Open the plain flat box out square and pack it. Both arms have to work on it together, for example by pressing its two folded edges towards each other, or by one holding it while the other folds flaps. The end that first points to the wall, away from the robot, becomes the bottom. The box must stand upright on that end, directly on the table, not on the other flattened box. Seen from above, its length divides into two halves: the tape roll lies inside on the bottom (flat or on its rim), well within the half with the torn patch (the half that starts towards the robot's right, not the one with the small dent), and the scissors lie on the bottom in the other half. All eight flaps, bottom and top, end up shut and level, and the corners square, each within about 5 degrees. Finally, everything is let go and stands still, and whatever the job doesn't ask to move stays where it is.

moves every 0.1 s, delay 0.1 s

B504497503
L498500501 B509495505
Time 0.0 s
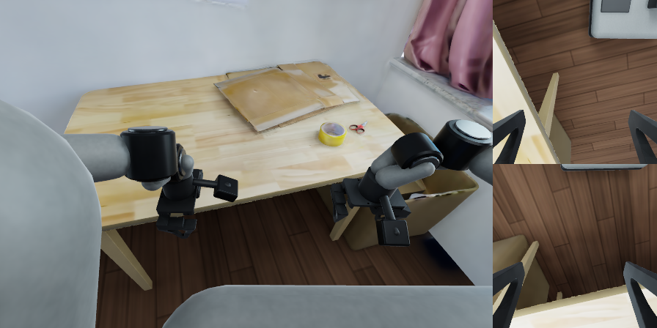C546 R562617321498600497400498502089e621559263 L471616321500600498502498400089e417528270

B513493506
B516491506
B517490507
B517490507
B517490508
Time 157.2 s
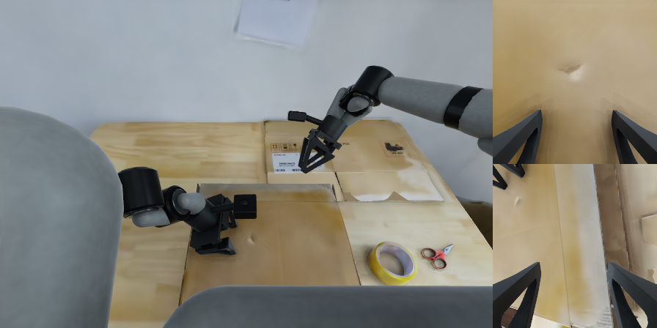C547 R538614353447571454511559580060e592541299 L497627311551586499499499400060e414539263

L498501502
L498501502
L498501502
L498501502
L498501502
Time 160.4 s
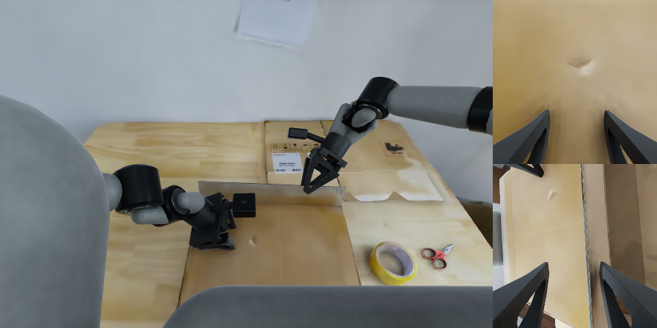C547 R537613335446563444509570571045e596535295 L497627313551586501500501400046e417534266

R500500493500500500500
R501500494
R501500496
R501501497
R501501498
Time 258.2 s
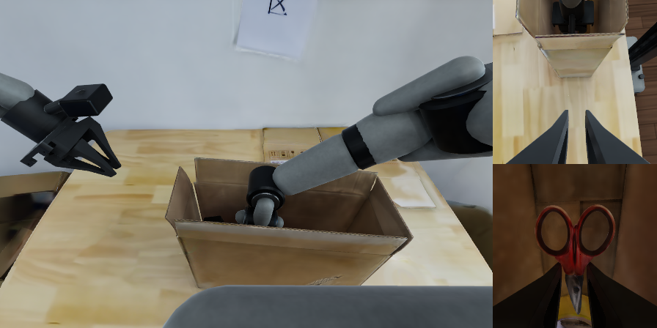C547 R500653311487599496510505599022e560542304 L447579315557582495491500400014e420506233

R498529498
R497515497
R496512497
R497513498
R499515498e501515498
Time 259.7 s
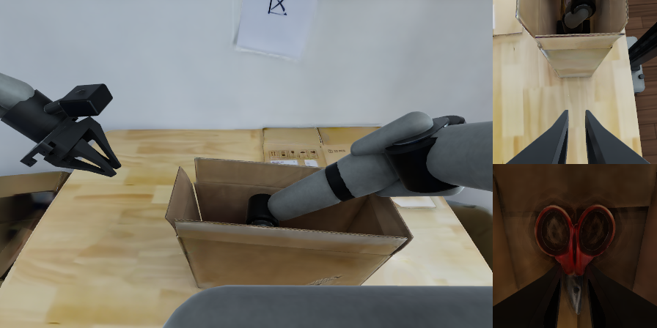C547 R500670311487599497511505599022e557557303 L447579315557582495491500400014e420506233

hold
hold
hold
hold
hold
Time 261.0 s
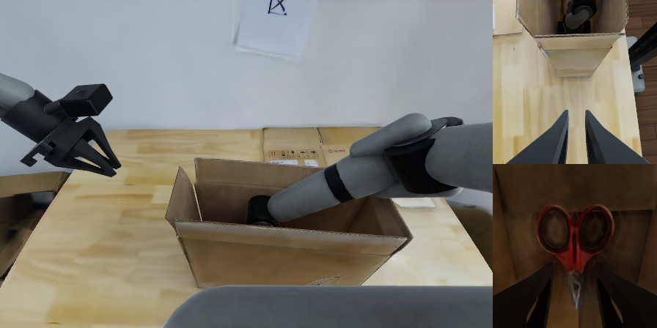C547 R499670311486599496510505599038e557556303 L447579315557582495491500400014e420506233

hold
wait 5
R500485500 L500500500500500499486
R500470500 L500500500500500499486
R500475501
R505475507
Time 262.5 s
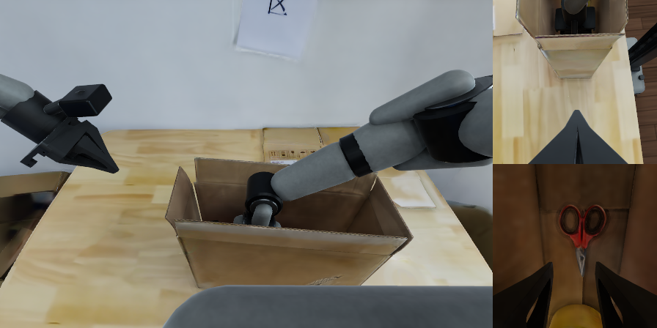C547 R498649309485599495508506599038e562542304 L447579315557582495491500400000e420506233

R504462504
R506463502
R505461503
R504461504
R505461503
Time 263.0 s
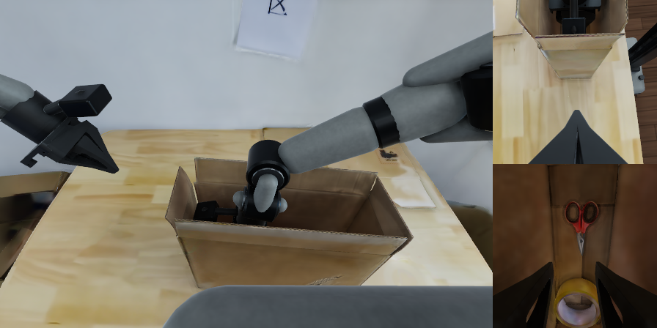C547 R498630310485599496509505599038e566529302 L447579315558582494491500400000e420506233

R505461502
R505461501
R505461501
R505462501
R504461501
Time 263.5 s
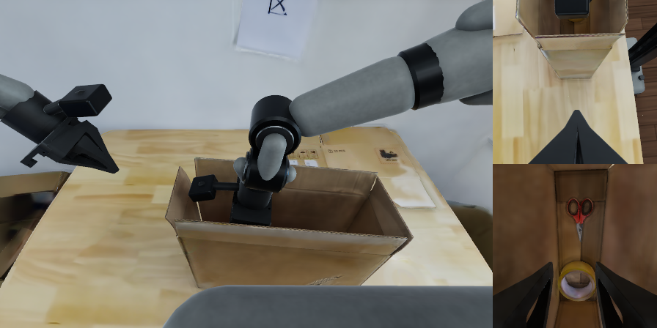C547 R499612310485599496509505599038e570517297 L447579315558582494491500400000e420506233

R504461500
R504461500
R508463500500500500500
R511463500
R512467501
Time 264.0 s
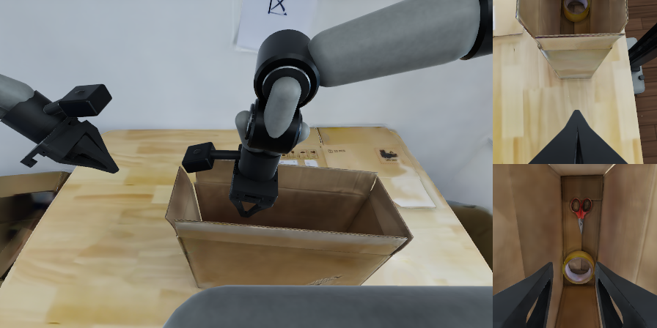C547 R500593309484599495509507599038e575506290 L447579315558582494491500400000e420506233

R519471502501501502500
R528475499501501504500
R531479501501502504500
R532482502502502505500e537498468
R532483501502501507500
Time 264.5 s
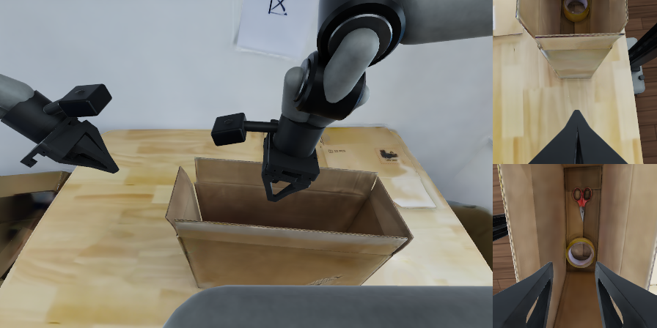C547 R512582309479598497509505599038e589501276 L447579315558582495491500400000e420506233

R534485498501501507500 L501500500
R538491499501502508500 L502501500
R537495497501501509500 L503501499500500498500
R539498497501502509500 L505501499
R538499498502502510500e515503439 L505502499500500498500
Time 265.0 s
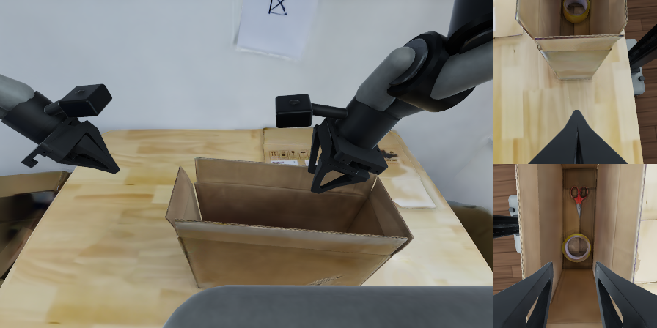C547 R529577309464593499508504600038e603502253 L447579315559581494490500400000e420506234

R538500496502502510500e509504439 L505502499500500497500
R539497499503502510500 L506502500500500497500
R540494504505502510500 L506503500499500497500
R542500499503503509500 L506502500
R541501498502503509500 L506503499500500497500
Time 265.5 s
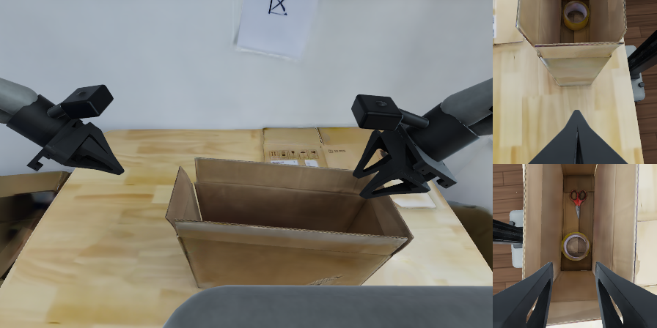C547 R546577306448585502507502600038e607506229 L449580315562578494491499400000e419506234

R540503498502502509500 L508502499500500496500
R540505497501502509500 L510503499500500496500
R536506497500502508500 L510503499500500497500
R524505498500502505500 L508502499
R518505497500501504500 L509503499499500497500
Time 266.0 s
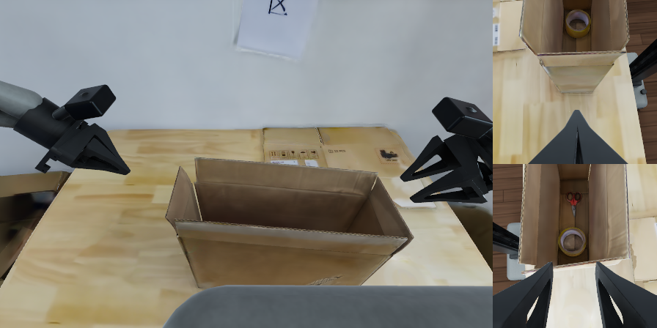C547 R563578306436577506510500599038e606508218 L452580315566575495491501400000e419507235

R517505497500500504500 L510503499499500497500
R520506498499501503500 L509504498500501497500
R516505498499501503500 L508503498
R511503498 L507503498499500498500
R509503498500501503500 L507503498
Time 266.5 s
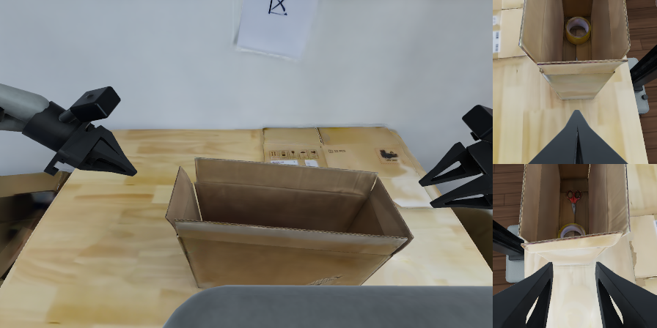C547 R570580305433574506508500600038e606509218 L454580315569573494491501400000e419507236

R507502498 L506503498499500498500
R507503499 L505503498
R506502499 L505502498
R506502499499501502500 L505502499
R505501499 L505502499
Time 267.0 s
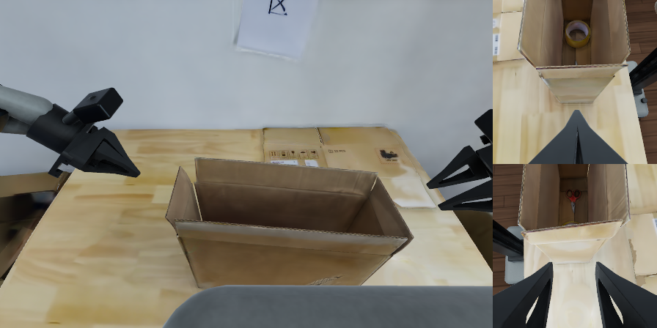C547 R573581304431572506509499600038e606509218 L455581315570571494491501400000e419507236

R506502499 L505502498500500499500
R502501499 L504502498
L503502498
L503501499
L503501499
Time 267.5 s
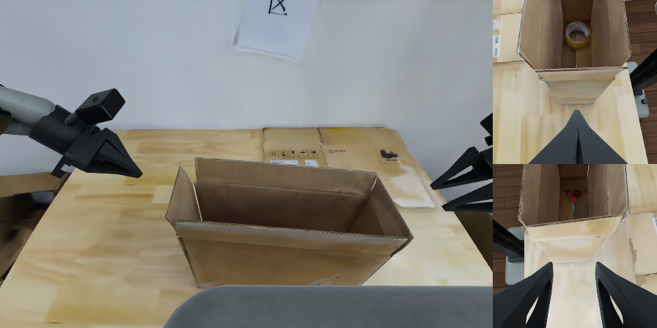C547 R574581304431572507509500600038e606509218 L456581315570571494491501400000e419507236

L502501499
hold
hold
hold
R494513499500500501462 L506513500
R488527498500500501462 L510526500499501500500
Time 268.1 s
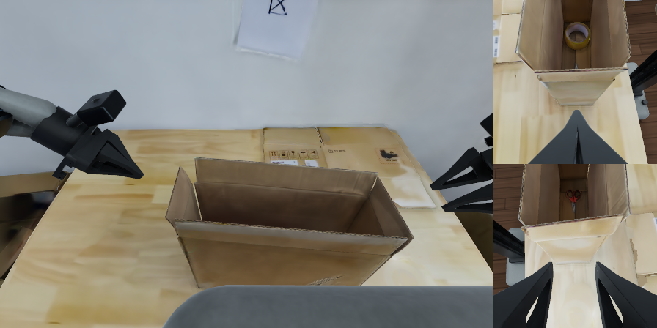C547 R573582304430571507510500600024e607509219 L457582315571570496492502400000e419507238

R487531497500500501477 L511530497498502500500
R480518500 L518519497
R473508503 L526510497
R466503504 L532505496
R465502503 L531502497
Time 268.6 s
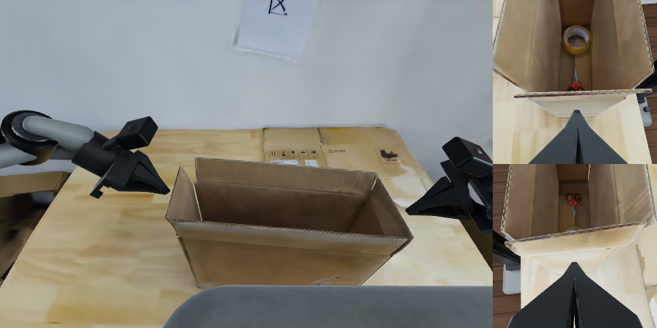C547 R563591304428569507510501599000e608509225 L468591313572569493491500400000e419508243

R471505503 L527505498
R474507502 L523508497
R482507502 L514508498
R487508501 L510509498
R490510500 L507510499
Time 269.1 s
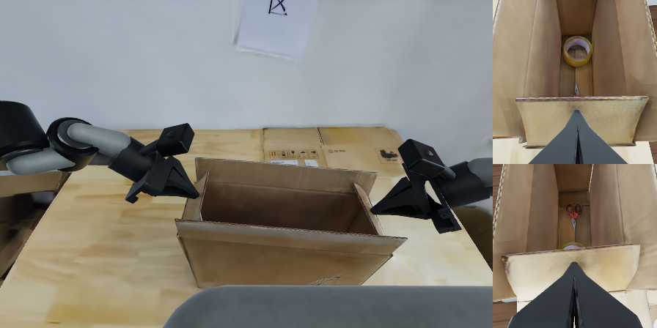C547 R553594306428569508510500599000e609510230 L479593313572569494490501400000e419508246

R491511499 L507511497
R492509499 L505510498
R495506499 L502506498
R497505499 L501506498
R497505499 L500506499
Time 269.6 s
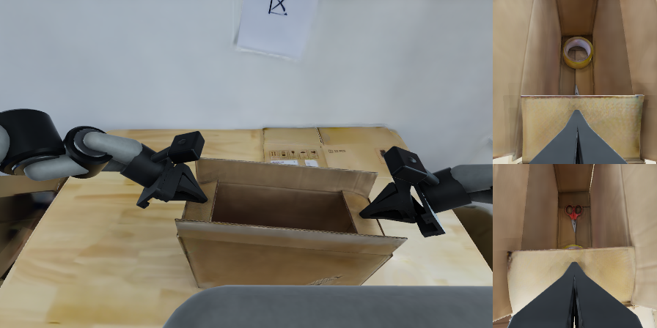C547 R550597306428569507510500599000e610510234 L481596313572569494490501400000e419509249

R497506499 L501508498
R497506500 L501508498
R498506500 L500508498
R498505500 L500507499
R498504500 L499504499
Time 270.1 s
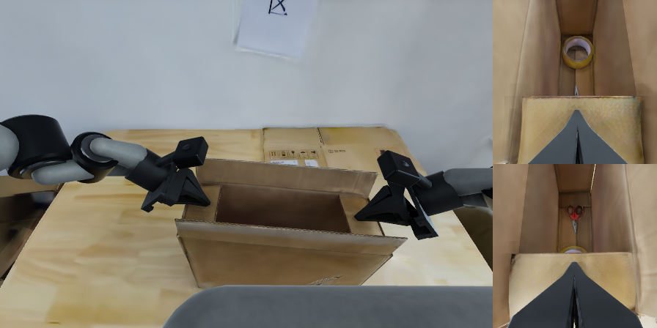C547 R548599305428569507510500600000e610511236 L483599312572569493490501400000e419509251

R499502500 L498503500
L497502500
L498502500
L498502499
L498502500
L498501500
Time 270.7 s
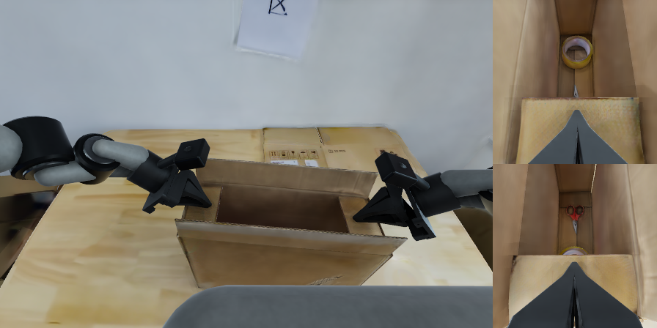C547 R548599305428570507509500600000e610511236 L483599312572570493490501401000e419509251

hold
hold
hold
hold
R501501501500501499500 L499502500
R501502501 L498504500
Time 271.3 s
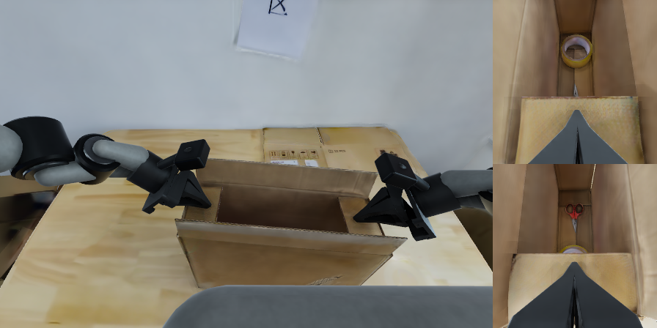C547 R549600306429570507510500599000e610511236 L483600312571570493489501401000e419510252

R501502501500500498500 L498505500
L498502501
L499500501
hold
hold
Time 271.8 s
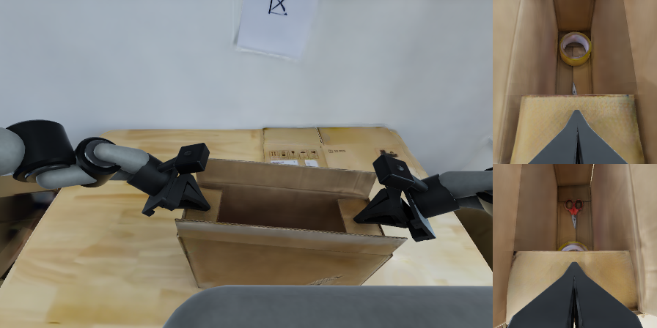C547 R549601306431572507511500599000e610510234 L482601312571570493490500401000e420509251

hold
R494477498499500500500 L503477503499500502500
R490455496498500499500 L508454505498500504500
R485444489496500499500 L515443514496501504500
R488450484494500497500 L518445524495502504500
R486469473492500499500 L518468527493502504500
R486483470494500500500 L516485530492501503500
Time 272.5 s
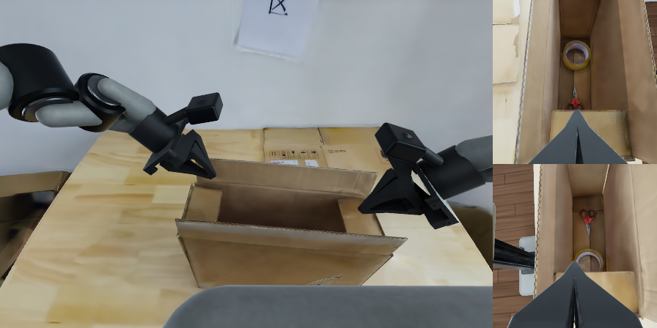C547 R542582298434575499509510599000e607509223 L487581320565575488490492401000e423504252

R487491467493500500500 L517494530491501502500
R492494480496500500500 L513496516494502500500
R489501482496500500500 L516502514495502500500
R485508476493501500500 L518507520493501501500
R482507476494500500500 L519508520492501501500
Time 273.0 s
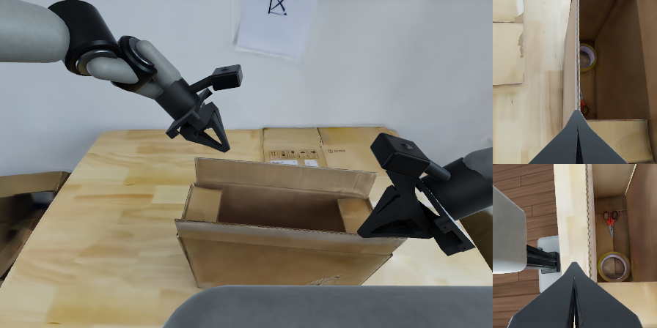C547 R536582285434574490509521597000e606510218 L492582333562576481492482402000e428505266

R484514491496500500500 L522515506494502499500e506514526
R483525501496500501500 L522525497494501499500e503517522
R485521498495499501500 L514522494495500500500
R494510509497499501500 L508510486
R499503521e498491528 L502502479
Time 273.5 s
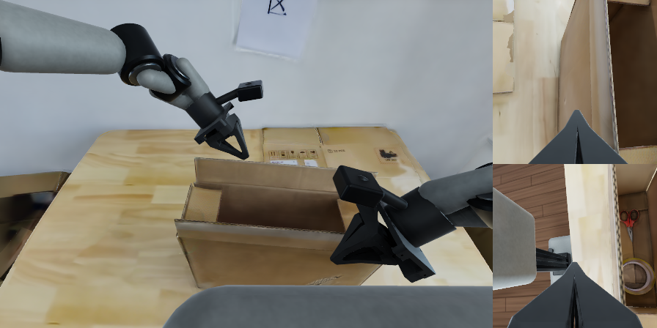C547 R530590283435574487510526596000e608508228 L500590333562574473490474404000e430510276

R501502518e496491522 L500500483
R500499515 L499499487
R499498517 L500499485
R501500519 L500500483
R500501512 L500500488
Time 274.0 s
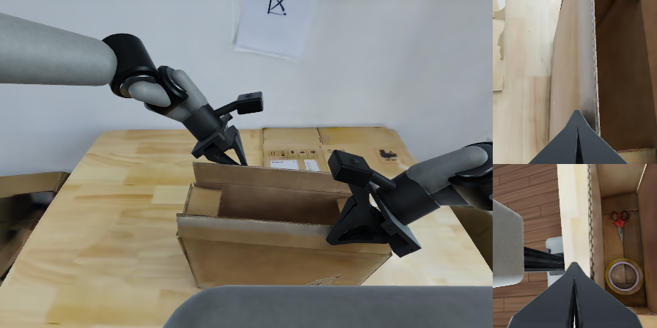C547 R531591292435575486509526596000e607506237 L499592325562574474491474404000e428509272

R499502509 L500500490
R499502508 L500501491
R499502507 L500502491
R499502506 L501502492
R500501506 L501502493
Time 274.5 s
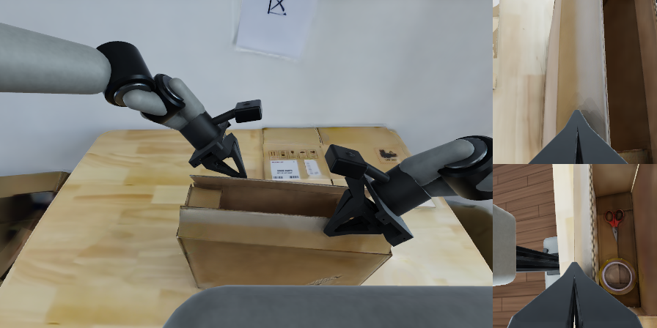C547 R531593295435575486509526596000e607506242 L499593322561574474491474404000e427508270

R500501506 L501501493
R500501507 L501501493
R499501506e496496506 L501501493
R499500504e496496504 L501500496
R499498502 L502499497
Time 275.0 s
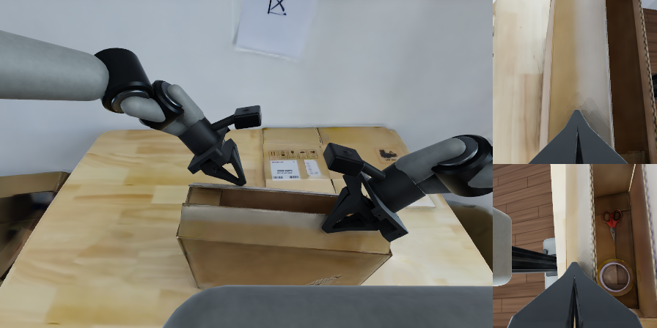C547 R531594296435574485510527596000e607506244 L498594320561574474491473404000e427508269

R499496503 L502498498
R499496503 L502499498
R499497502 L502499498
R500498502 L502499498
L501499498
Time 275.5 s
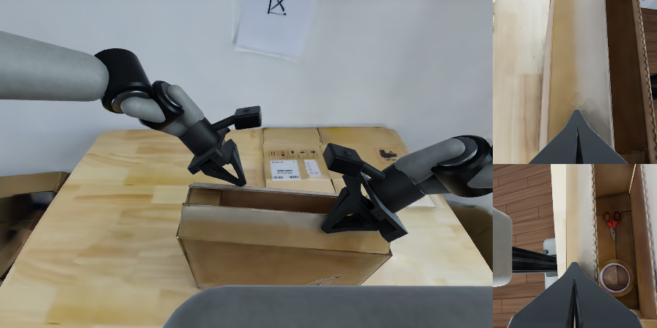C547 R531594297434574486510526596000e606505244 L499594320561574474491474404000e427508269

hold
hold
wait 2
R501506504 L500504495
R501511507 L500508491499501499500
R501511506 L500508491
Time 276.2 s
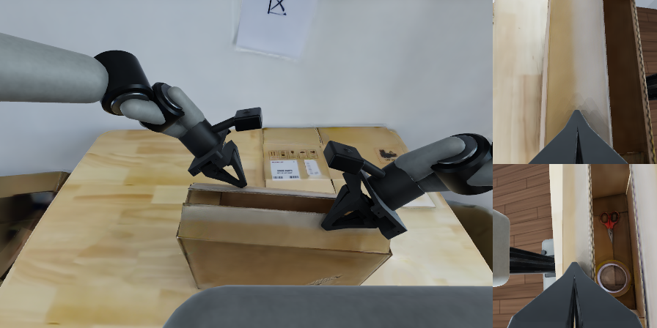C547 R531595299434574487509526596000e606506246 L499595318562574473490474404000e426509269

R501510503 L500508495
R500510502 L500509496
R501510502 L499509496
R501509501499500500500 L499508497
R501508500 L500506498
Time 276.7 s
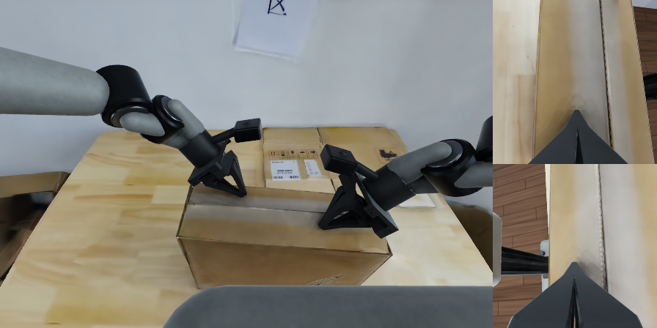C547 R531598300433573487510526596000e606507250 L499598317562574473489474404000e426510269

R501508500 L500507499
R501508500 L499507500
R501508499 L499507500
R501507499 L499506500
R501505499 L500504500
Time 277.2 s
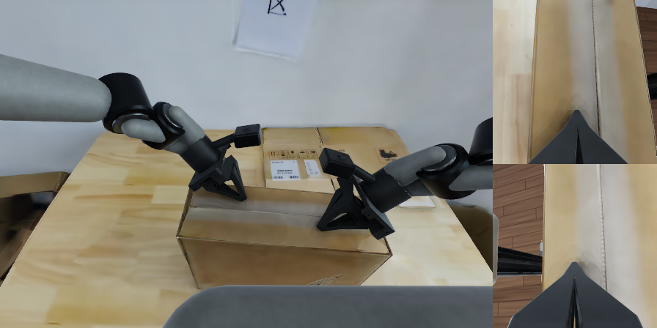C547 R531600301433573487510527596000e606508252 L499600316562574473489474404000e426511270

R501504499 L499502500
R501503499
R501503500 L499502501
R500502500 L499502501
R501502499
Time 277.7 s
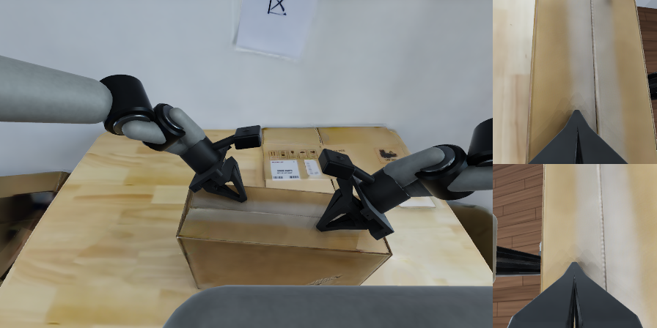C547 R531600301433573487510526596000e606507249 L499600316562574473489474404000e425510268

R501502499
R501502499
R509490498501500499500 L492489502502499500500
R516478497503500499500 L484477503503499500500
R530468498506501499500 L469467504506499500500
R538466498507501499500 L462463503507501499500
R540473499506501499500 L460470501507500499500
R536479502506500499500 L463478499506500499500
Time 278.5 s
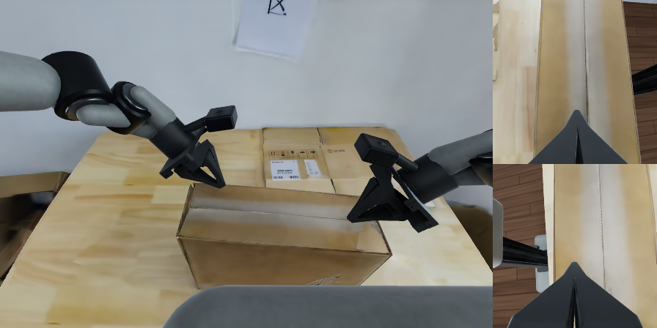C547 R545588300434575493511518598000e607506233 L485589317563575480490482402000e422506257

R532484501506500500500 L467482498505500499500
R522488501504501500500 L477487500503500500500
R518490500503501500500 L480489500502499500500
R516491500 L483490499502500500500
R516491501503500500500 L481489499503500500500
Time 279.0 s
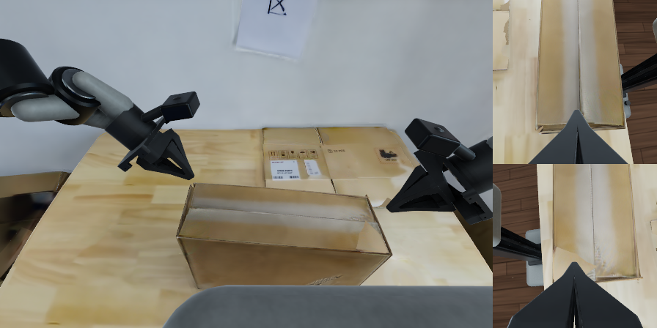C547 R556583300434575497510513599000e606508221 L474584316564575484490488401000e420505246

R515493501 L484491499
R510493500502500500500 L488492499502500500500
R509495500 L490493500
R507495500502499499500 L491493500
R506495500 L492494500
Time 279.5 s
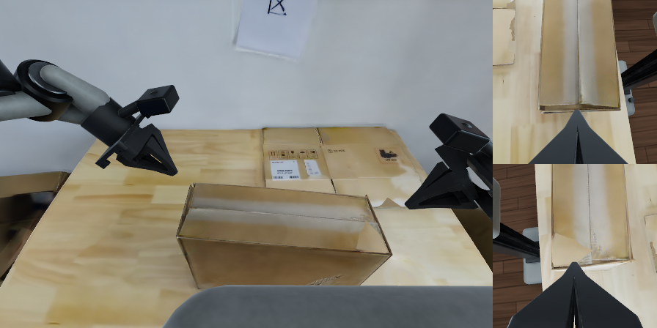C547 R561582301435576499511510599000e606510217 L469581316564576486490491401000e420505242

R505495500 L493494500502501500500
R506495501 L494494500
R506495501502500500500 L493494500
R505496500 L494495500
R503497500 L496495501
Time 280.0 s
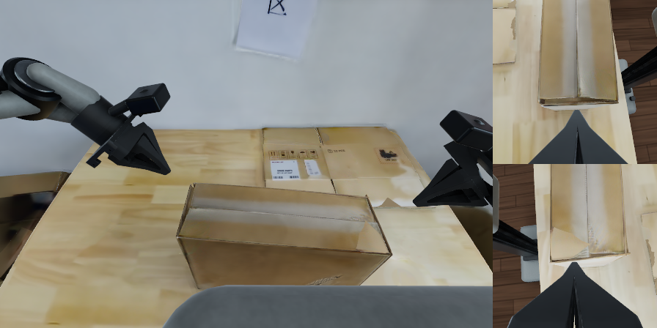C547 R564580301435576501511508599000e605510216 L467580316564576487490492401000e420505241

R501498499 L498495501
R500498499 L498496500
R500498499 L498496500
R500498499 L498495501
L499497501
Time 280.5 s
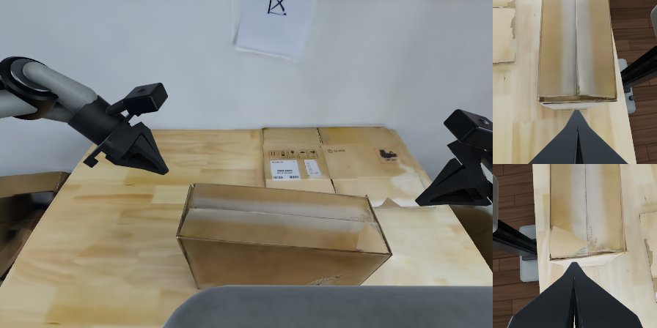C547 R564580301435576501511508599000e605510215 L466580316564576487489492401000e420505240

hold
hold
hold
hold
hold
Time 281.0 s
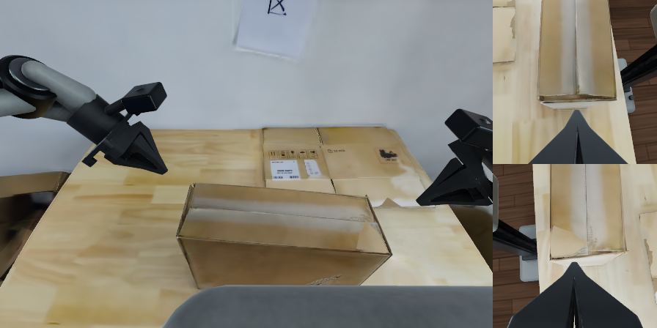C547 R564580301435576501510508599000e605510215 L466580316564576487489492401000e420505240

hold
hold
hold
hold
hold
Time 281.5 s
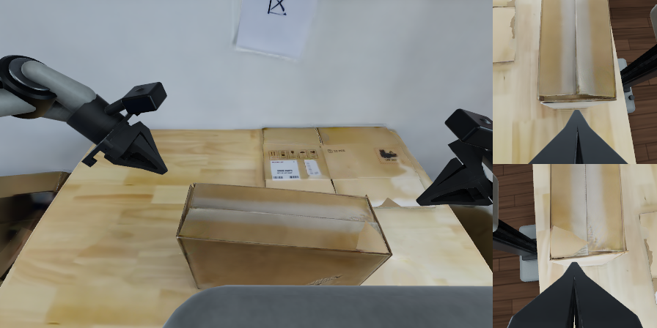C547 R564580301435576501510508599000e605510215 L466580316564576487489492401000e420505240

hold
hold
hold
hold
hold
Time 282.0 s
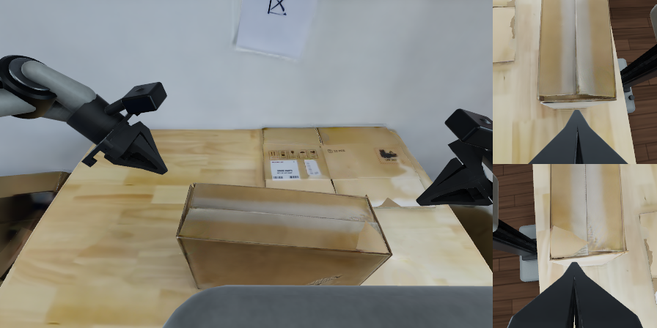C547 R564580301435576501510508599000e605510215 L466580316564576487489492401000e420505240

done
